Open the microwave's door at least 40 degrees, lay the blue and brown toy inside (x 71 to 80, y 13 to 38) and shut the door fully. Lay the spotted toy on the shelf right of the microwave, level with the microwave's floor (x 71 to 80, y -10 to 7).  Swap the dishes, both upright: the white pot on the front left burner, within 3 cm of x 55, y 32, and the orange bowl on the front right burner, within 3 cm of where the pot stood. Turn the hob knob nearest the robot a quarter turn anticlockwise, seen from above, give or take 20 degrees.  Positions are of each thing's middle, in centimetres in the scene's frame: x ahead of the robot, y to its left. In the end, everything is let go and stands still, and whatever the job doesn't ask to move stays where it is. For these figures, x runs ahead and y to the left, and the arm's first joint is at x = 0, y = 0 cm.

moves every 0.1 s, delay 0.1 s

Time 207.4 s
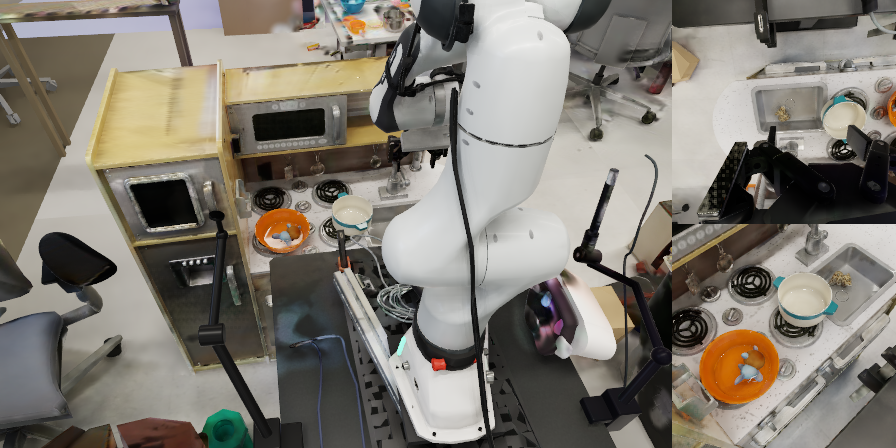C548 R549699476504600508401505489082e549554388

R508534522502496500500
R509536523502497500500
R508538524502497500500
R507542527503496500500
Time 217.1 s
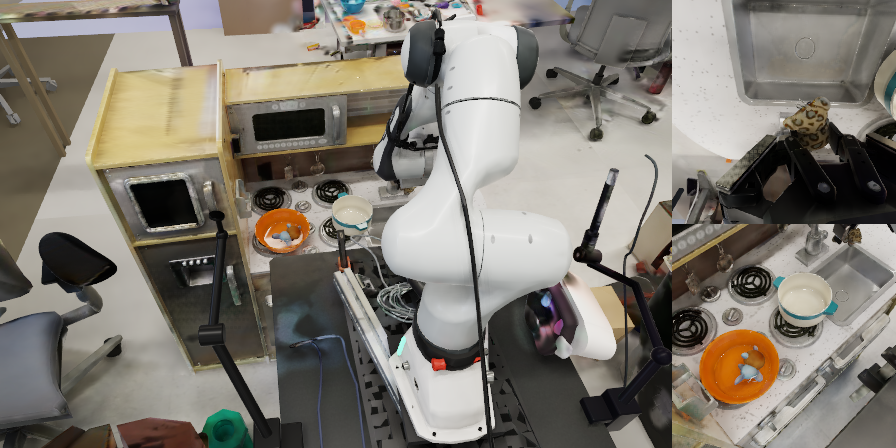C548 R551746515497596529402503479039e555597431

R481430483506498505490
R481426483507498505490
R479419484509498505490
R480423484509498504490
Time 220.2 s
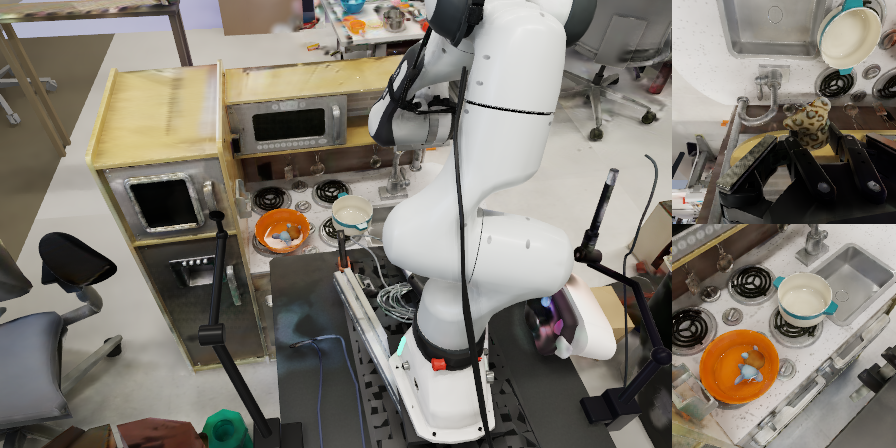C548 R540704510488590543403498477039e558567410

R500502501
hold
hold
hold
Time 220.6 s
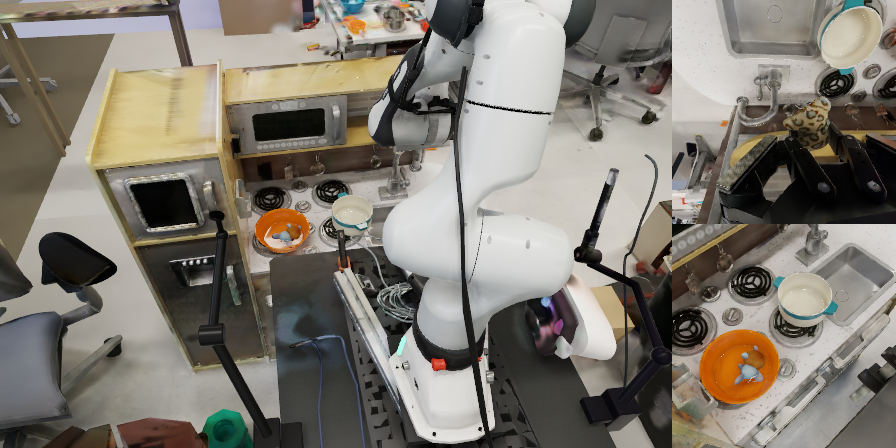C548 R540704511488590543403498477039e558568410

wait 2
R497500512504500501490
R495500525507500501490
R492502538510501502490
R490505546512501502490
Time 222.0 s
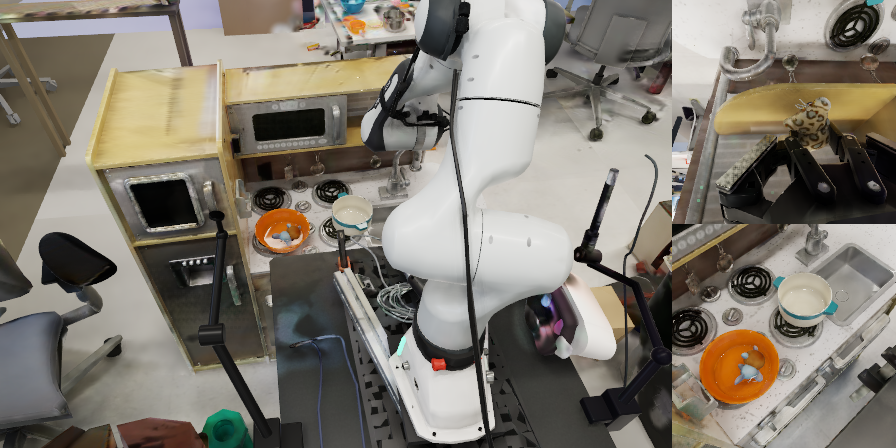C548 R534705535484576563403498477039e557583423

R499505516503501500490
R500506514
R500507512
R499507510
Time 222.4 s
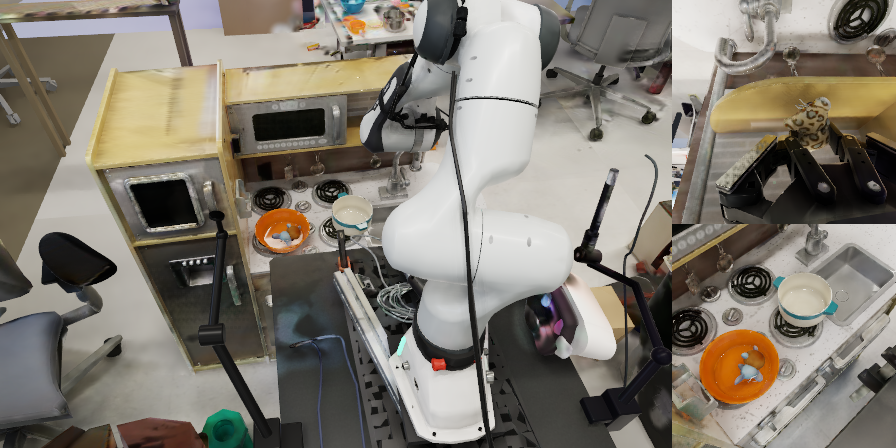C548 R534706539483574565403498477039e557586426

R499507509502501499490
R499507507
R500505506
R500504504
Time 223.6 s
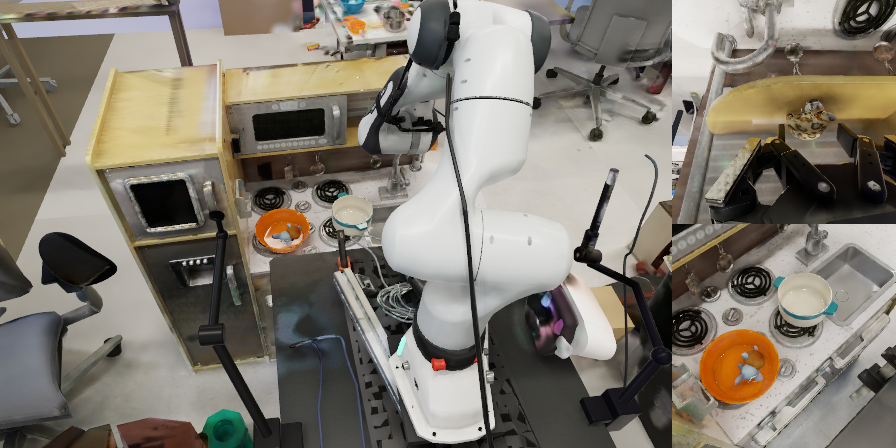C548 R533709542484573566402499478065e556589428

hold
hold
hold
hold
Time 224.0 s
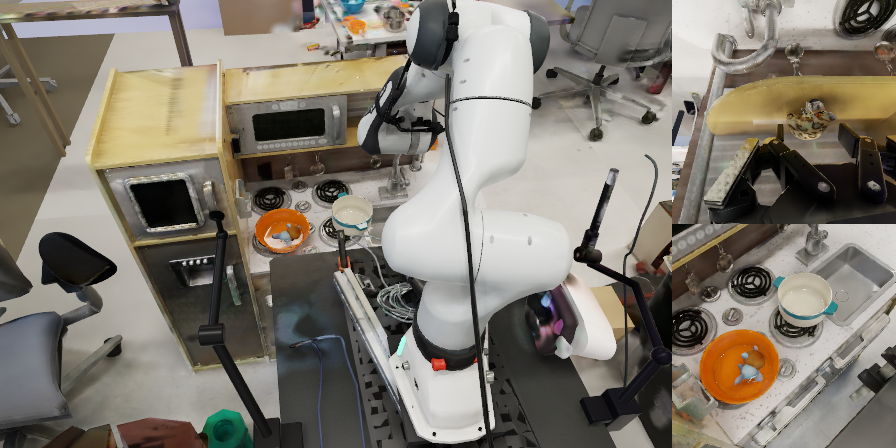C548 R534709542484573566402499478066e555589427

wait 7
R501489485498501499500
R502478470496502499500
R502478455489506498500
R502479442483509496500
R501483449484508496500
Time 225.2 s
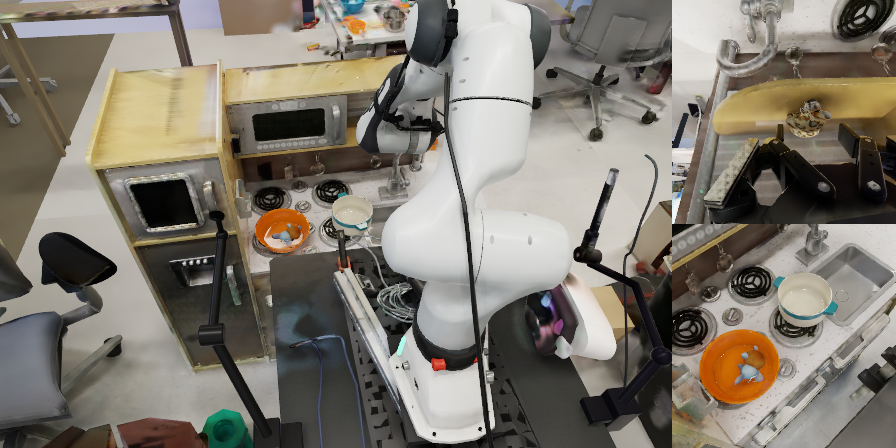C548 R534707538487575564402499482066e553585425

R498487446481510497500
R499493442478513498500
R500506440476516499490
R497512440475518500490
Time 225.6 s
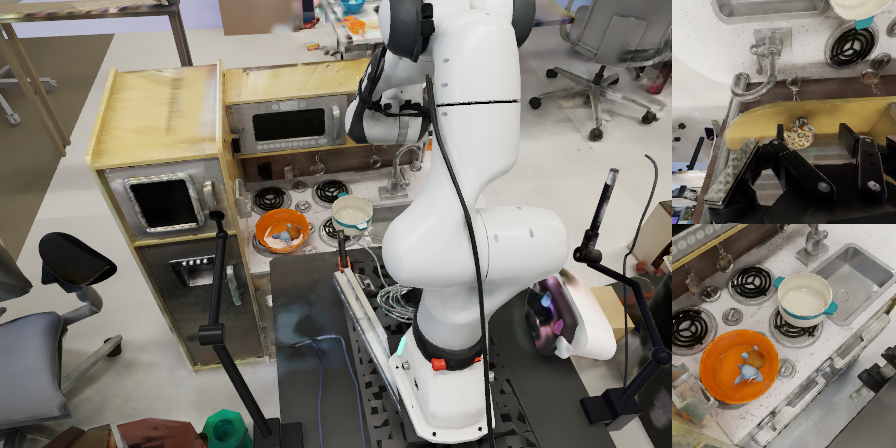C548 R534706526496586552401501490065e542576418

R497510453482515501492
R497517459484515502494
R498525461484516502494
R499527464484516502495
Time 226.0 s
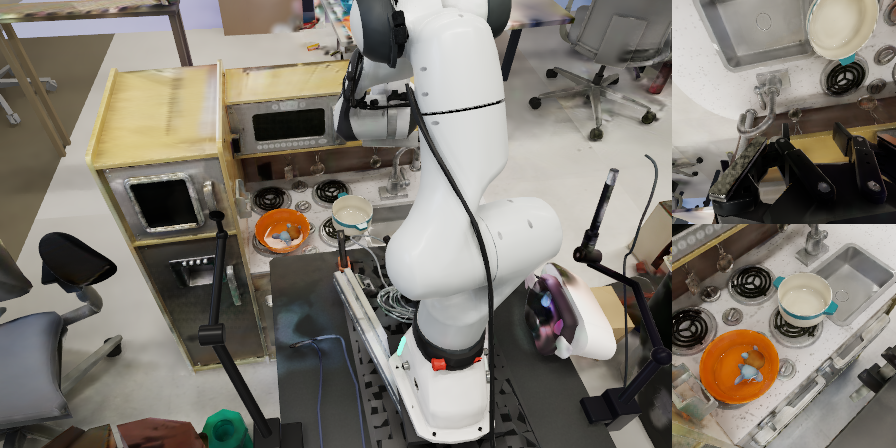C548 R532711515502593537400501502052e533573413

R496533467484516502496
R494539470485517502500
R494541474485517502500
R493544476485517503500
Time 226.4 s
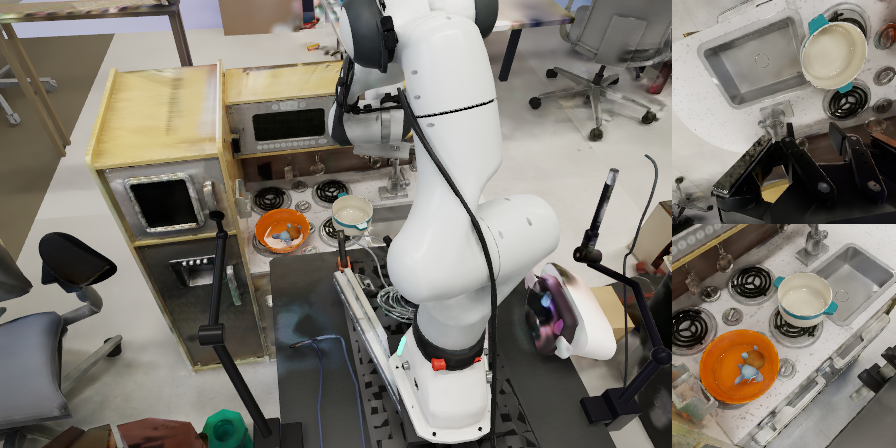C548 R530720506504597523401500515046e529575414

R493545477485517503500
R493542479486517504500
R493531484489513503500
R493526486490512504492
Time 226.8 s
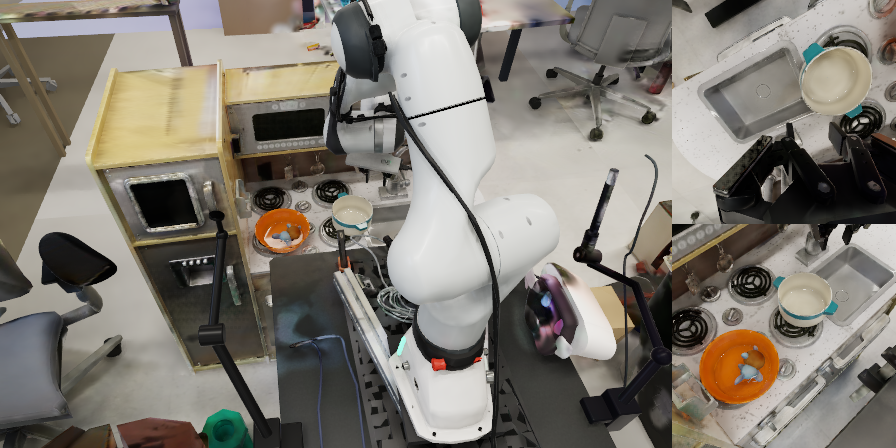C548 R529732500504599511404501528046e526581418

R493522487491511504492
R494520487491511504494
R494517488492510504500
R495513490493508503500
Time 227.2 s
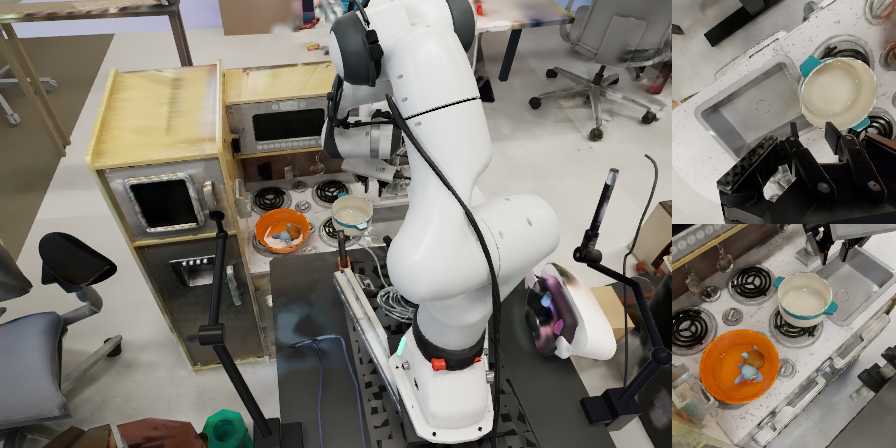C548 R527739497503600505406501535037e525586421

R495511490493508503500
R495509490493507503500
R495509490494507503500
R496508491494507503500
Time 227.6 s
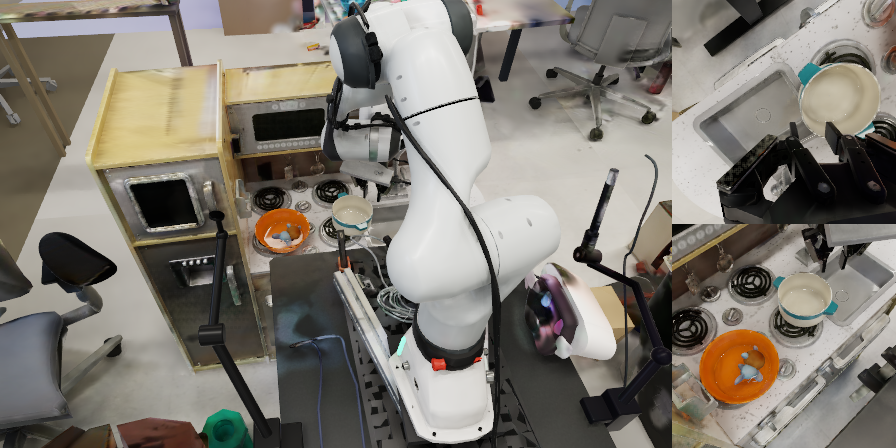C548 R526742496502600502408501538038e526588423

R496508490494507503500
R496508490494507503500
R496506491494506502500
R497504492495505502500
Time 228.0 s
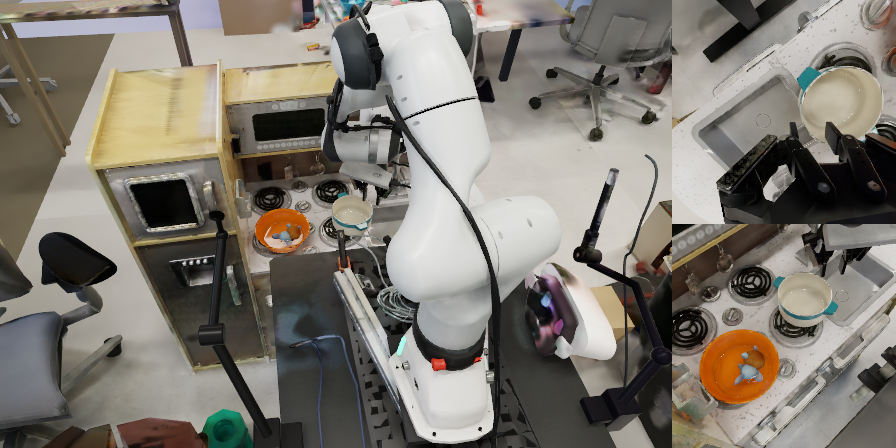C548 R526744495500600500409500540038e526589424

R497502494496505502500
R497500494496505502500
R497500494496505502500
R498500493496505501500
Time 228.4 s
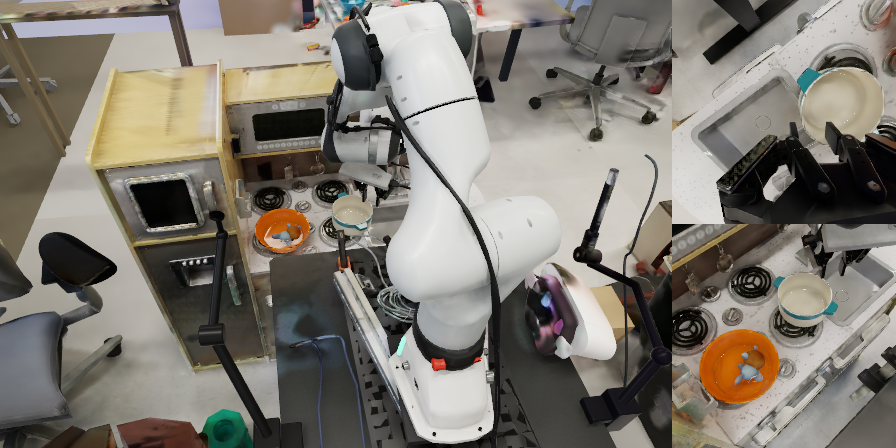C548 R526745494500600499409500541038e526590424

R498500494497503501500
R499499496498502501500
R500499498
R500498499
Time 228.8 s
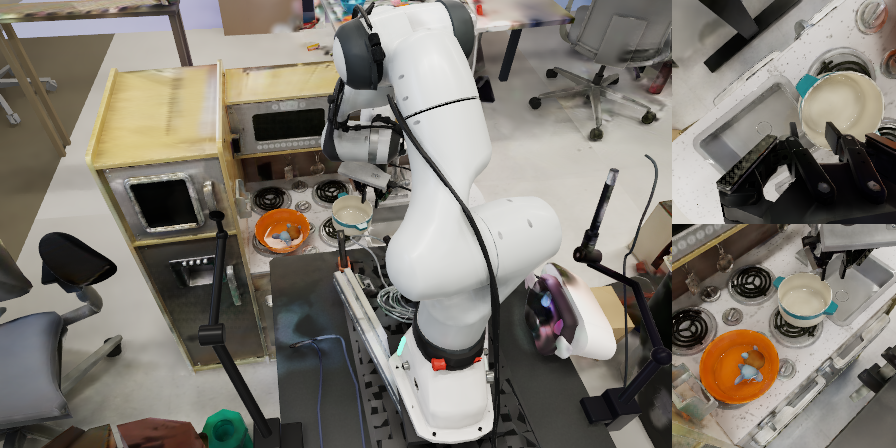C548 R525746493499600497410500545038e527590424

R501498499
R500498499
R500498499
R500498499
R501498499
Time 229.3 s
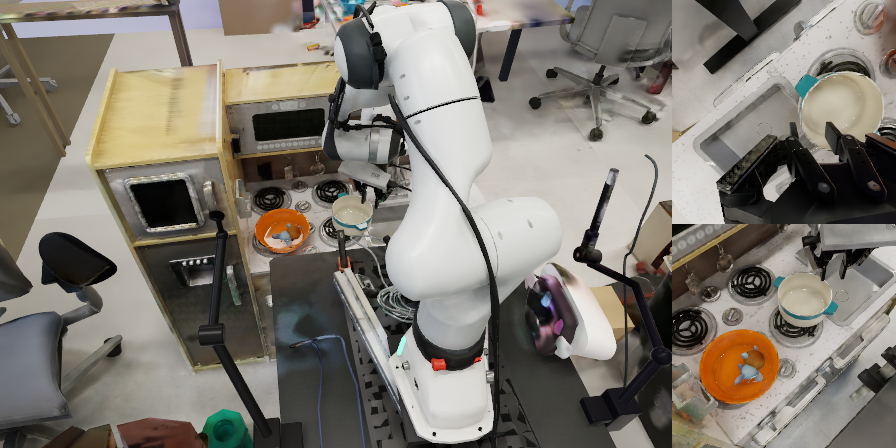C548 R525746493498600496411500545038e527590425

R501498499
R501498499
R500498499
R501498499
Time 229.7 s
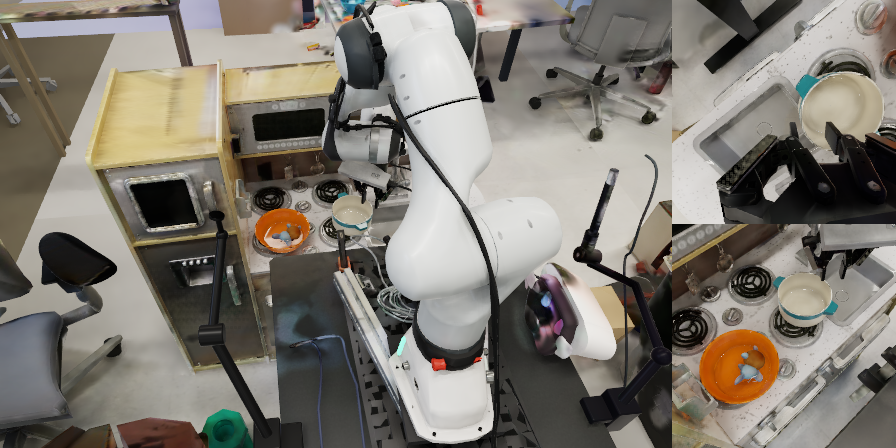C548 R525746493498600496410500545038e527590425

R501498499
R501499498
R501499498
R501500498
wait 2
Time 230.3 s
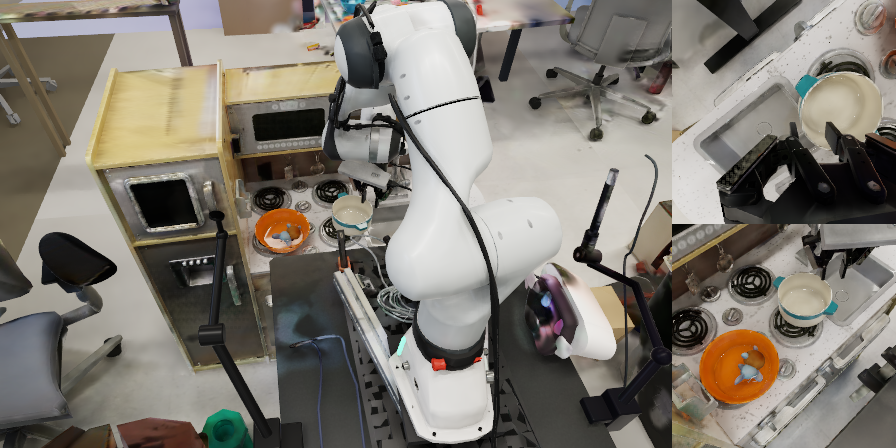C548 R525745493498600496410500545038e527590424

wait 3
R501513500500500499500
R501523499
R501525500
R500531502500500498500
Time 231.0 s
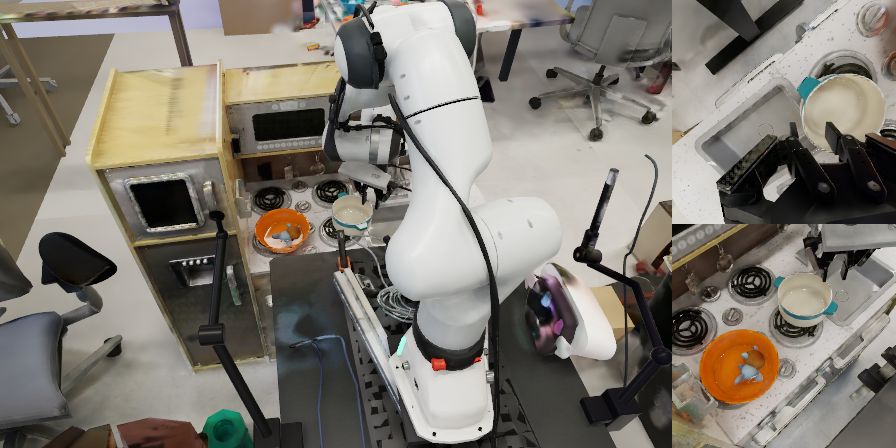C548 R526746492499600495411501545038e527590425

R499532505
R498532509
R497531510
R497526511503500499500
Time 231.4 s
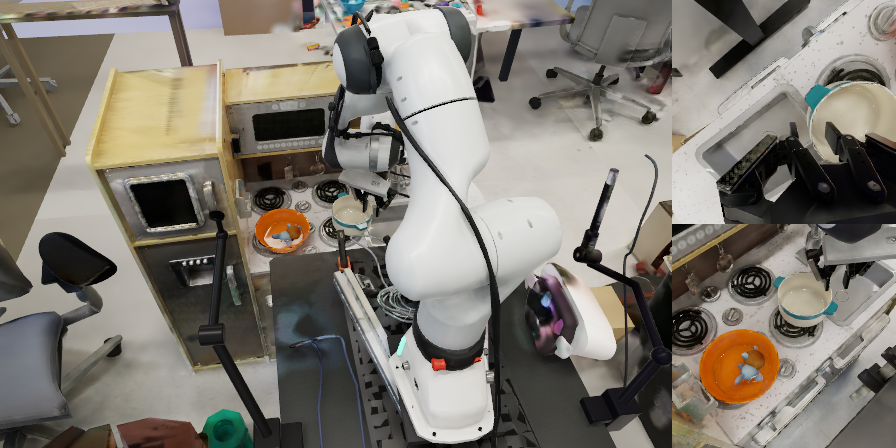C548 R526752489500600493411503545038e527594426

R497523512503500500500
R497521512503500500500
R498521512504500500500
R498520511504500500500
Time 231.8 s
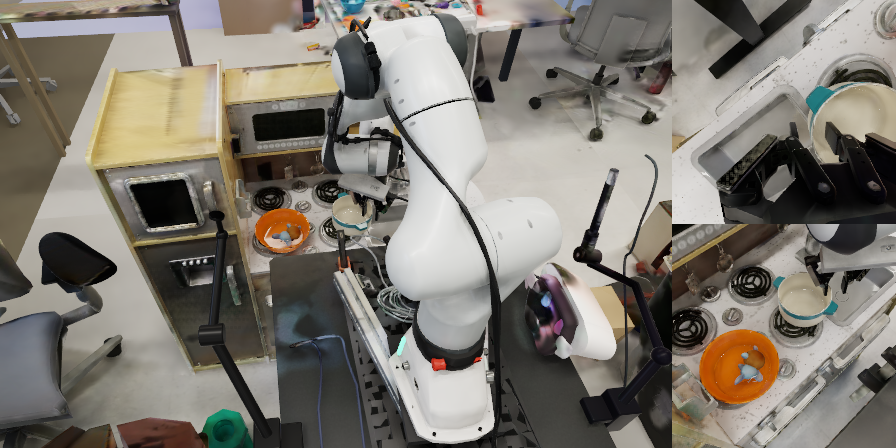C548 R526755490500600493411504545038e526597428

R498521510503500500500
R498521510503500500500
R498518511503500500500
R498516511503500500500
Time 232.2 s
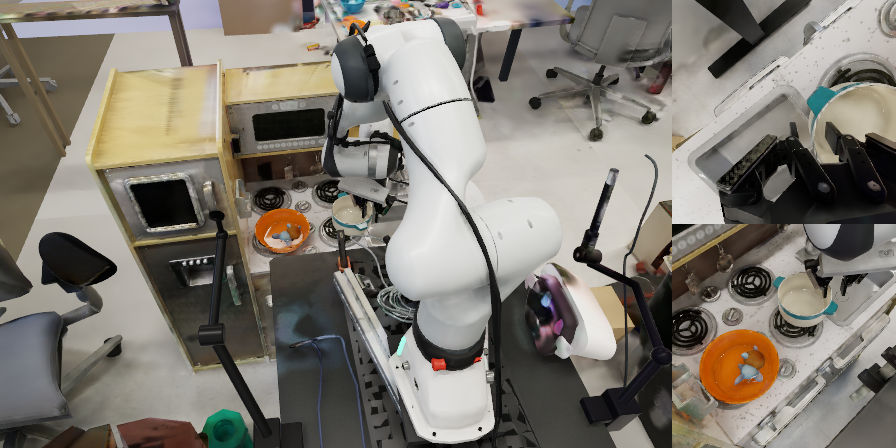C548 R526757489501600493410504544038e526598428

R498514511503500500500
R498513510503500500500
R498512510503500500462
R498512509503500500462
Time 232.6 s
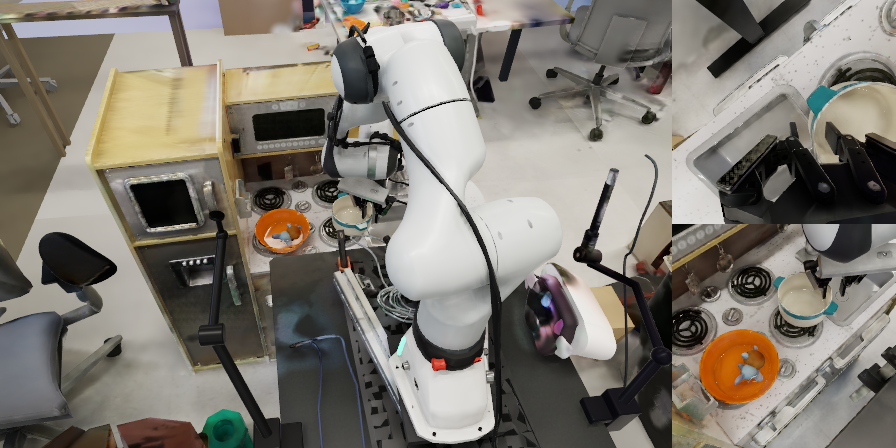C548 R526758490501600493410504544037e526600429

R498512508503500500464
R499509505502500500474
R499506503501500501483
R500501502501500501492
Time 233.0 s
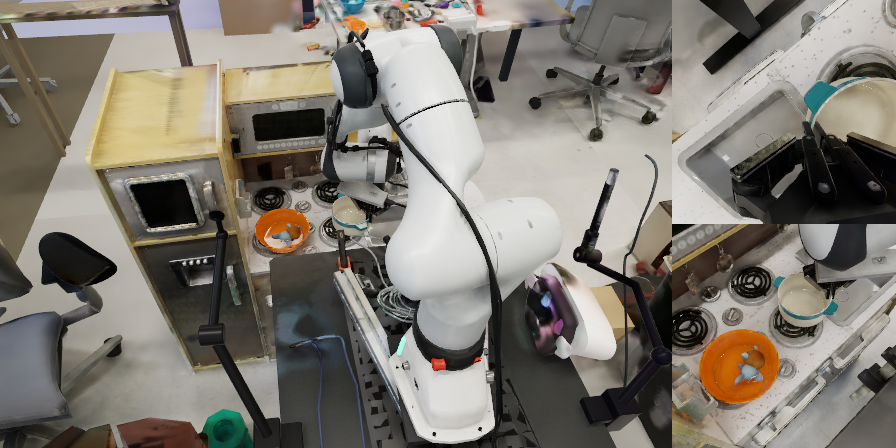C548 R526761492501600495410503544007e526602430

R500501499500500501495
R500501498500500500495
R500501498500500500495
hold
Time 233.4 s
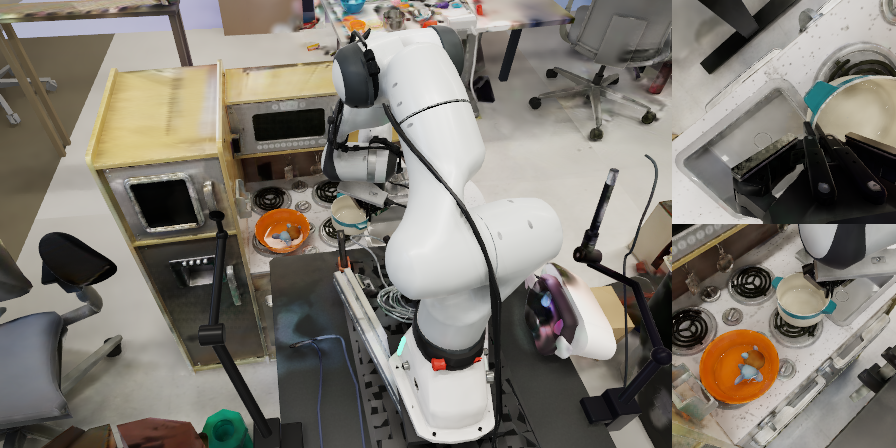C548 R525761493500600496411502545005e527602430

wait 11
R504486499500498500495
R507471500500496500495
R521473505501490500495
R535476508502484501495
R541482506502483501495
R546489506502481501496
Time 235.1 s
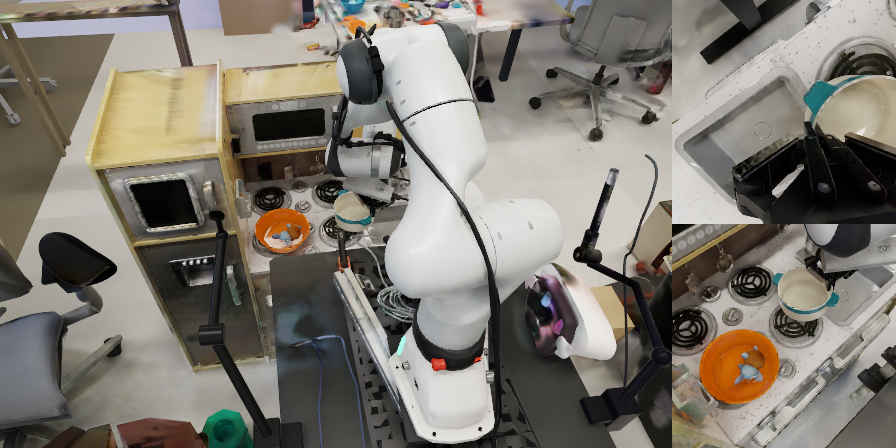C548 R530758496500600498407501537004e530601430

R544493507502479502496
R536494507502480502496
R536498509502479502496
R536500511502479502496
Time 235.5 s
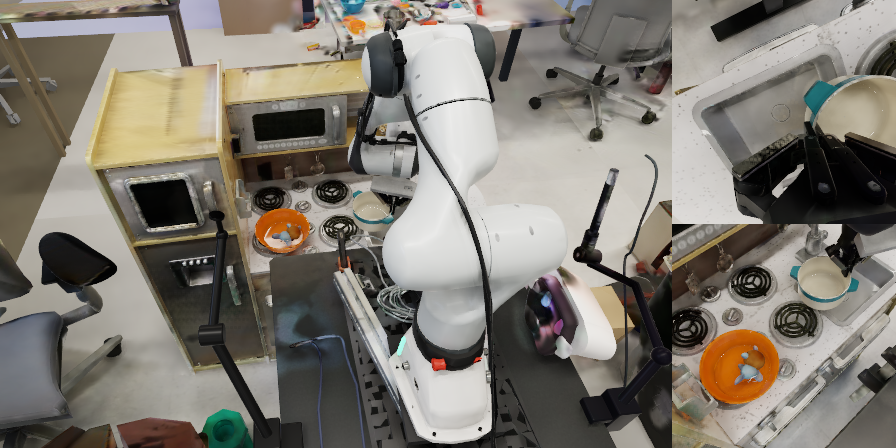C548 R544758498499600500402499520004e540601432

R534502513502480502496
R531502513502482502496
R526501513502484502496
R520500512502486502496
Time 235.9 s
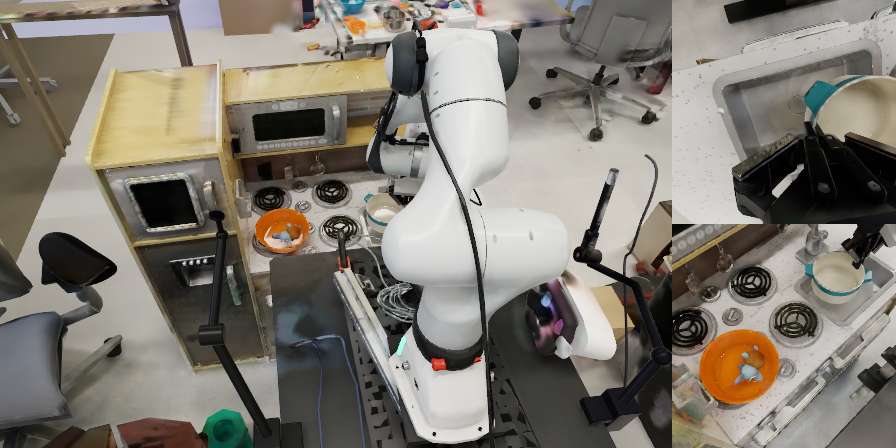C548 R555760500497600501400497503004e550603434

R516499511502488501496
R510498508501490501496
R508497507501492500496
R507497507501492500496
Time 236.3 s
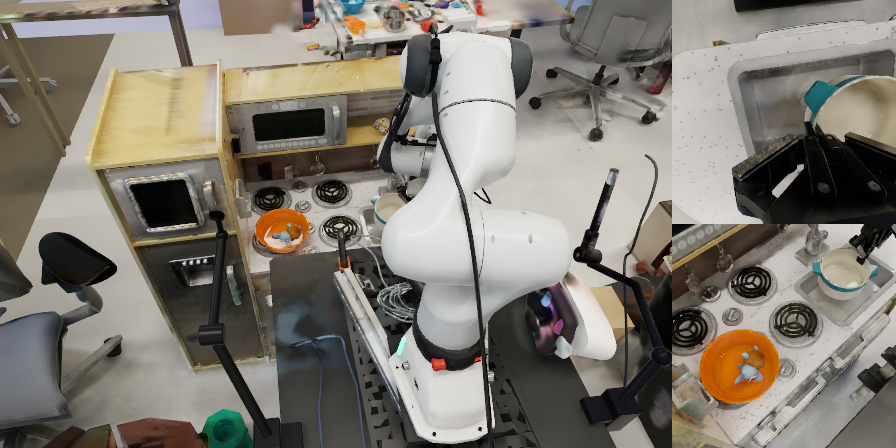C548 R560762502495600502400495494004e555605434

R508497506501492500496
R509496506501493500496
R510496506500493501496
R510496506500493501496
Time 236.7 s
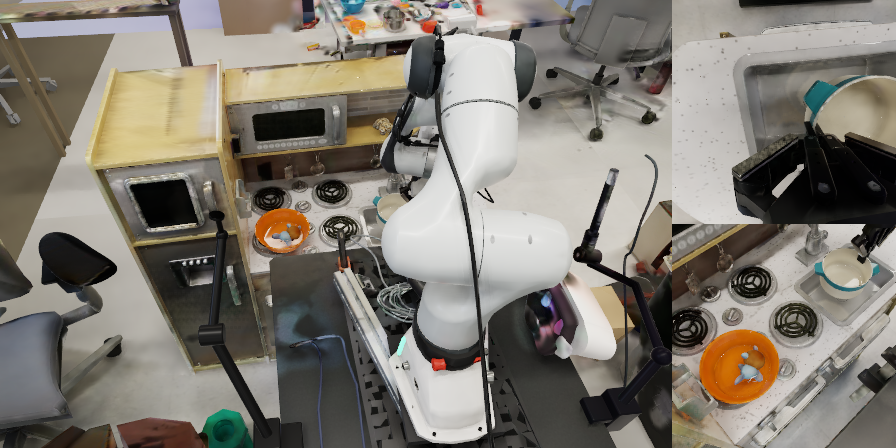C548 R562762503495600502401495490004e557606434

R507495505500494500496
R504495503500496500496
R501495502499497500496
R500494502499497500496
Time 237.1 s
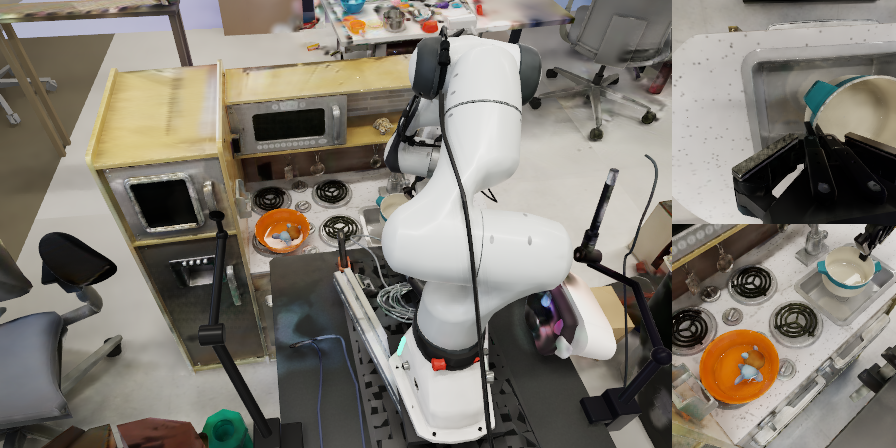C548 R564763504494600503401495487004e559607434

R500494502499497500496
R501494502499497500496
R501494500
R501495499
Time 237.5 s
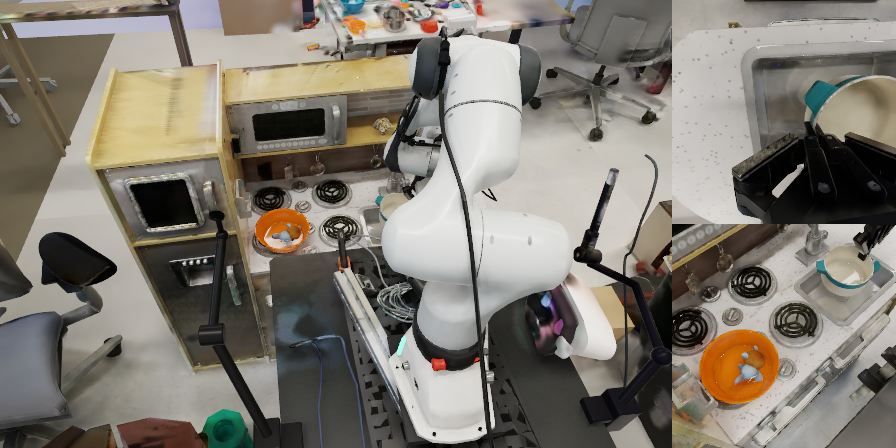C548 R563763505494600503401495486004e559607434

R501495498
R500496498
R500496498
R499496498
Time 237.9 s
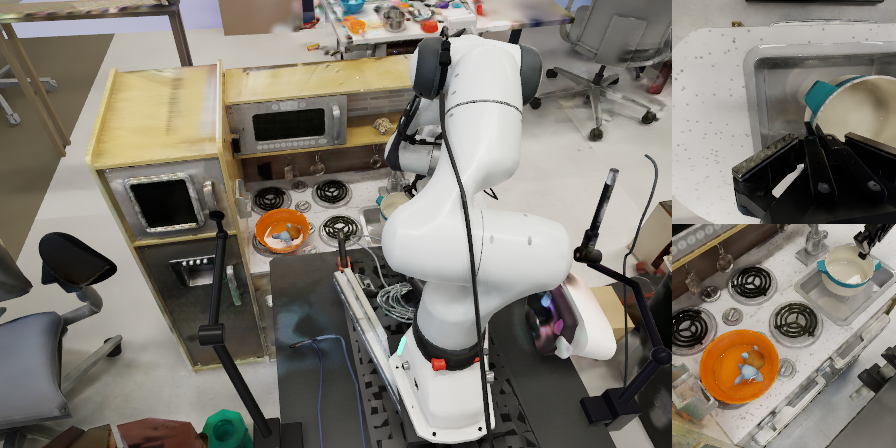C548 R564762505494600502401495484004e560607434

R499497498
R499497498
R500498498
R500499497
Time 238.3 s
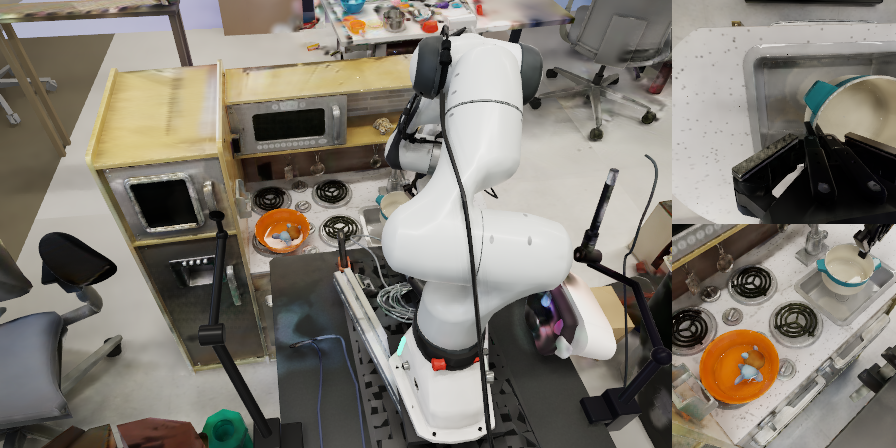C548 R564761505494600502401494484004e560607434

R500500497
R500500497
hold
hold
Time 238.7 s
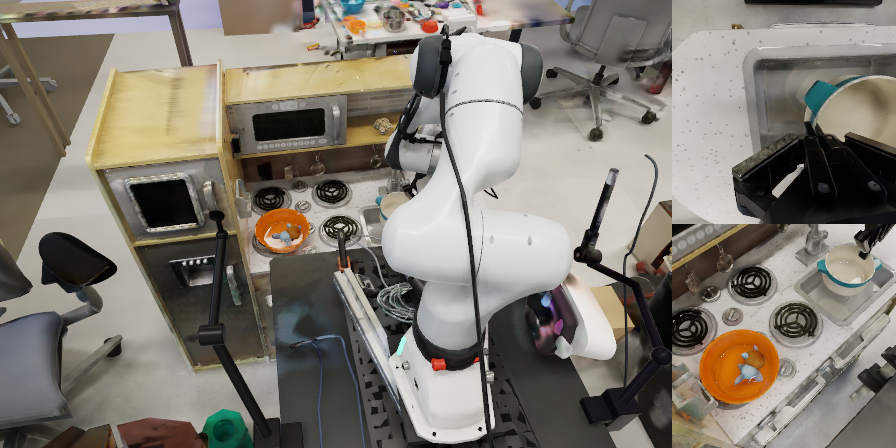C548 R563761504494600502401494484004e560606434

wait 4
R500513501
R500525501
R500537502
R501545504
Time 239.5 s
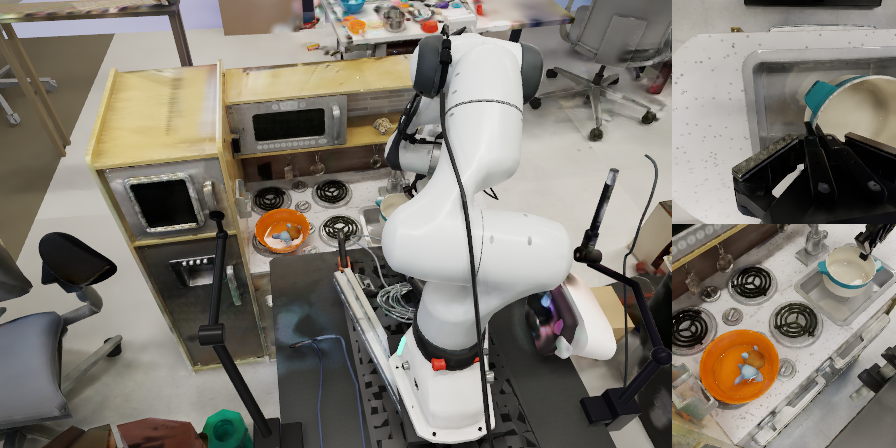C548 R563763503494600501401494484004e560607434

R501546508
R502540511503500499496
R502535513503500499496
R502530513503500499496
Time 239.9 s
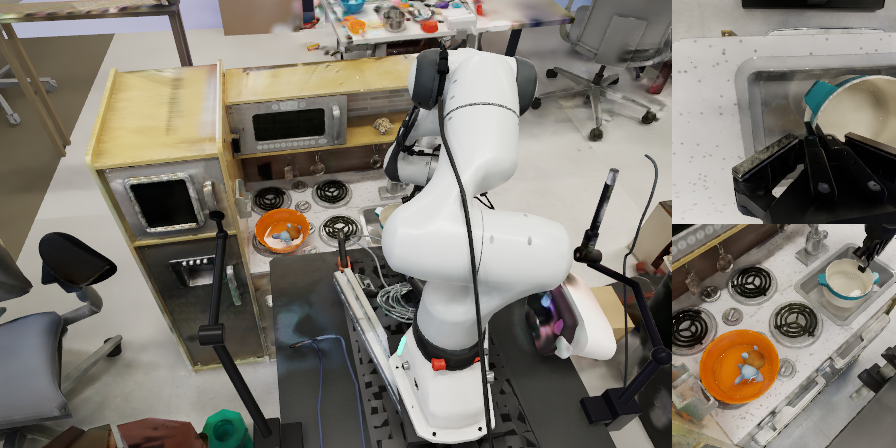C548 R563772501494600499401494485004e560614436

R501526513503500499496
R501524512503500499496
R501523511
R501522510
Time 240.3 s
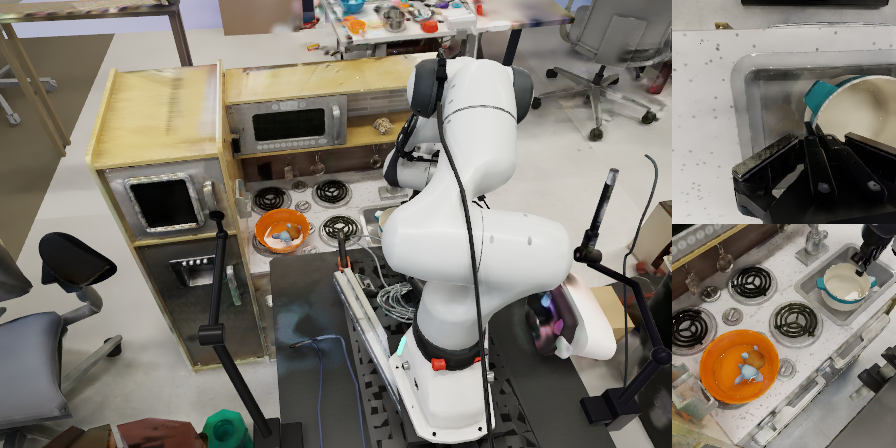C548 R563776502494600500401494485004e560618437

R501521510
R501520509
R501520509
R501517509
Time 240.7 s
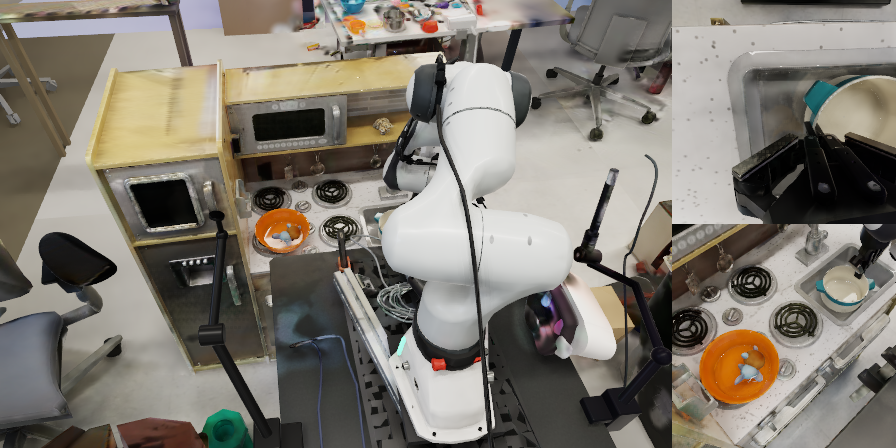C548 R563779502494600500401494485004e560621437

R501515509
R501514509
R501512508
R500512508503500499532
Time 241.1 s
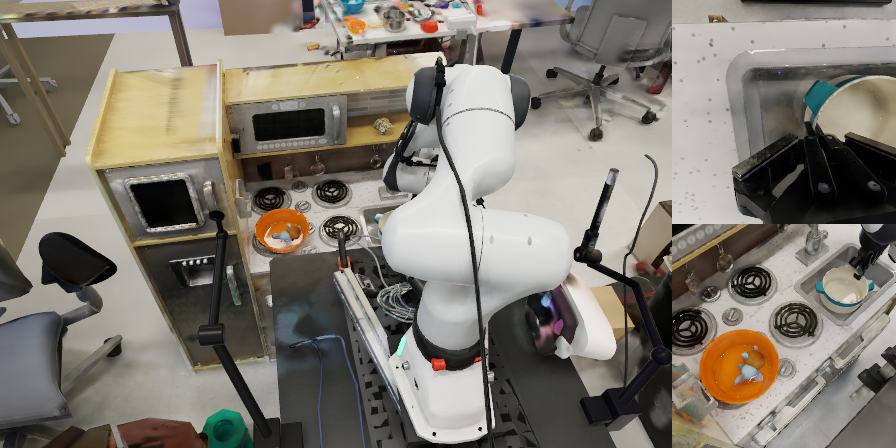C548 R564780503494600500401494485004e560623437

R500511506502500500532
R500509504501500500530
R499506503501500500521
R499502502500500500513
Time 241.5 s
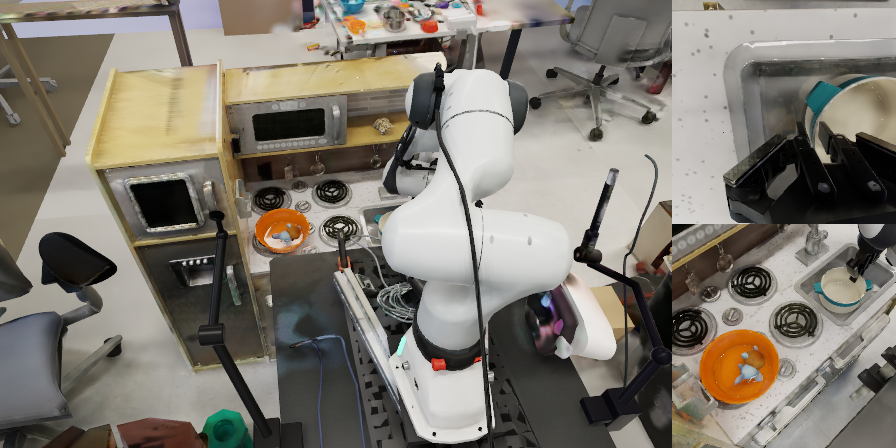C548 R564783504494600502401495484027e560625437

hold
R500498500
R500498499
R500498498
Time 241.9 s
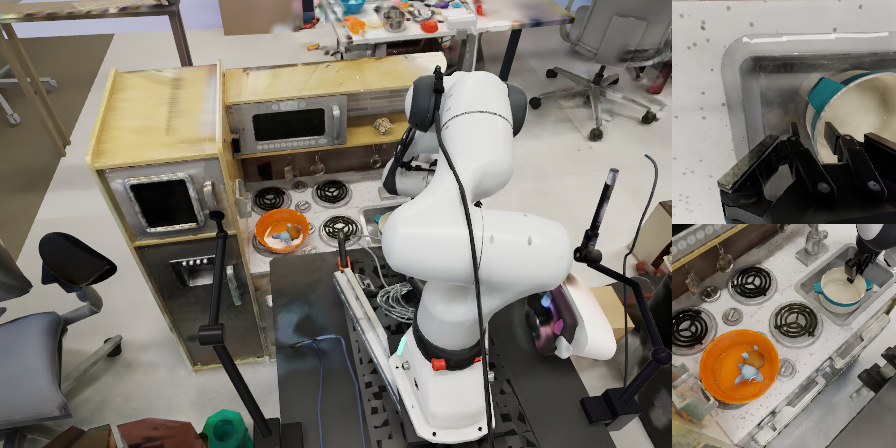C548 R564783505494600503401495484036e560627437

R500498497
R500498497
R500498497
R500498497
R500498497
R500498497
R500498497
R500498498
R500498498
R500498499
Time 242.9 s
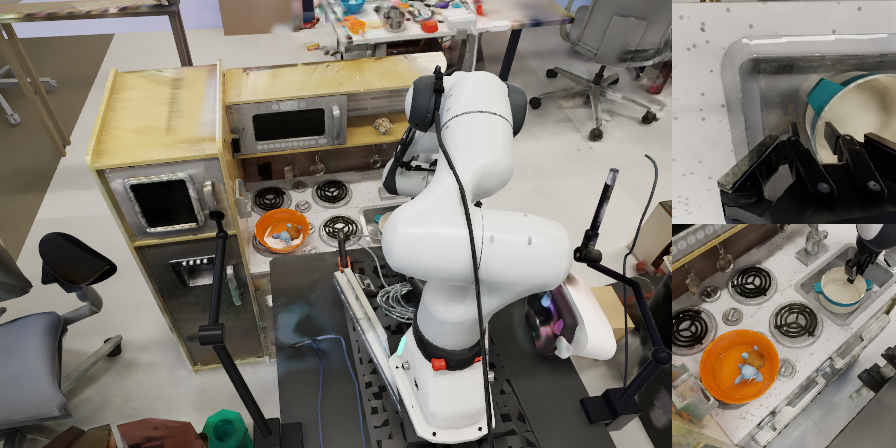C548 R564783505494600502401494484036e560626437

R500498499
R500498499
R500498499
hold
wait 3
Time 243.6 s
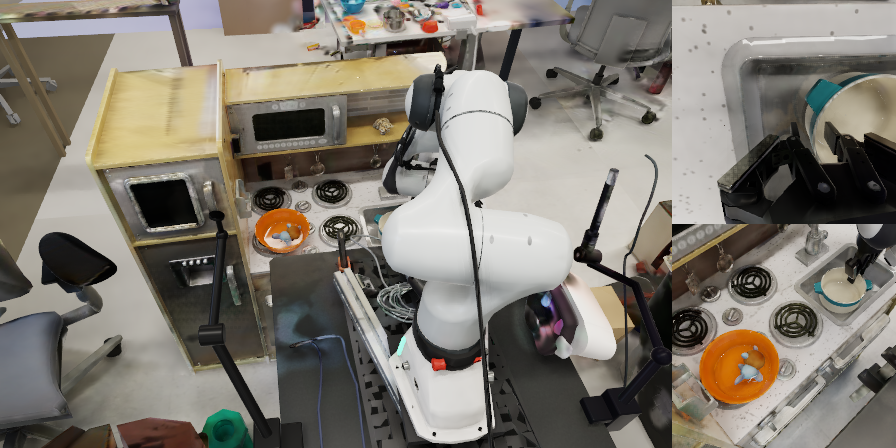C548 R564783505494600502401494484036e560626437

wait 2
R500486501
R500472501
R499449500
R497431498
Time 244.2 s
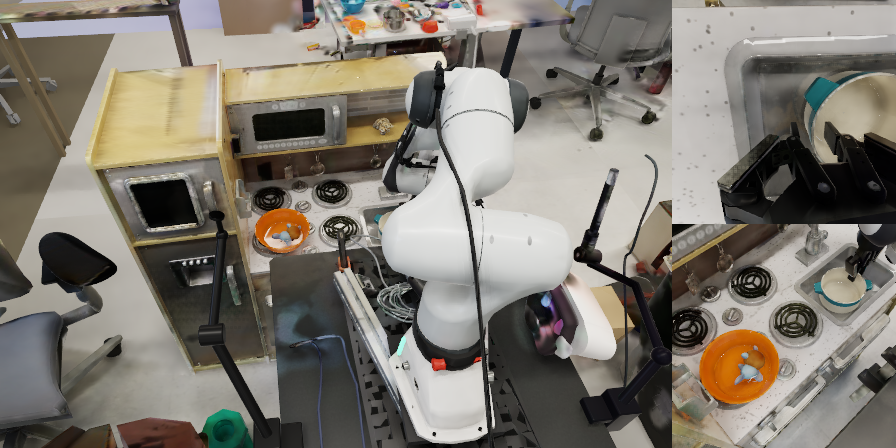C548 R564779505494600502401495484036e560622437

R480428493499499503500
R463432487498498506500
R450453483498497509500
R446472482497497510500
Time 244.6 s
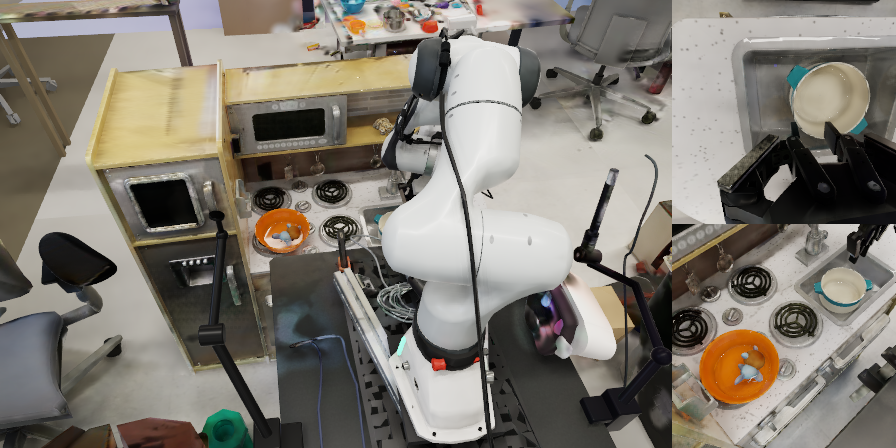C548 R558761506492600502402492483036e559607434

R449487483498498510500
R464496489499499508500
R465498492499500508500
R462498495499500509500
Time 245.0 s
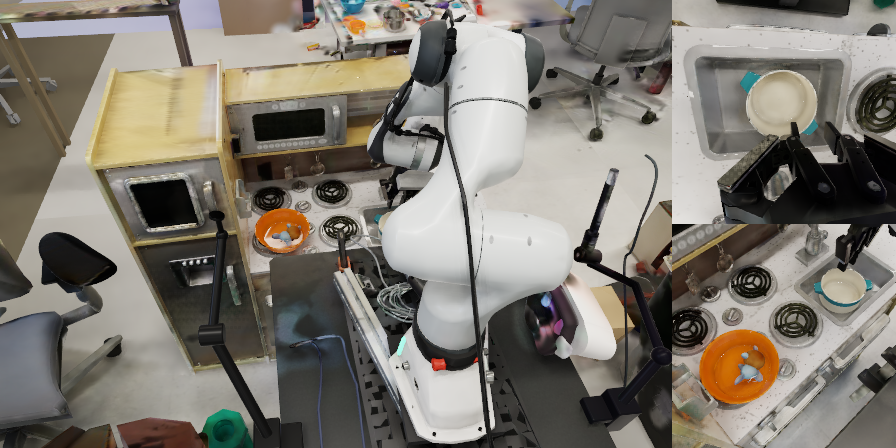C548 R543756500484599498403484479036e558600432

R456496496499500510500
R463496499499500509500
R462497499499499509495
R461497498499499510495
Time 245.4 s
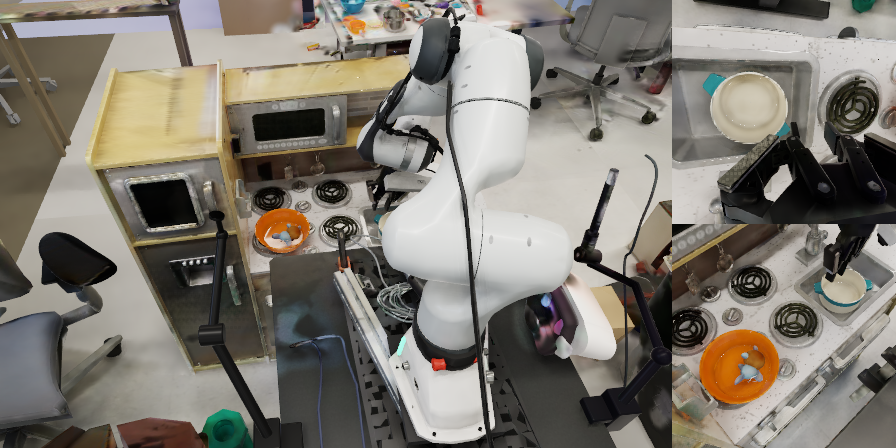C548 R532755498478597496405477479035e558600432

R455498497499499511500
R464499499500499509500
R463501500500498509500
R460502500500498510500
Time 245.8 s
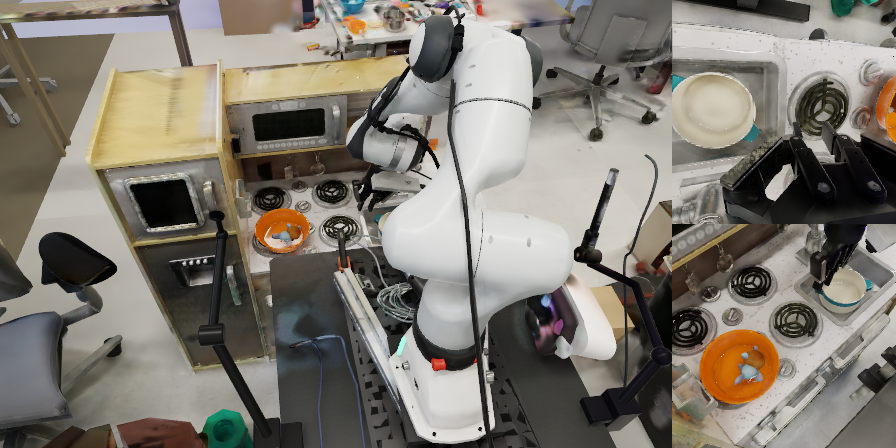C548 R520753495471596493407471478030e558600432

R454502500499498511500
R463503502500499510500
R462503503500499510495
R460503504500498511495
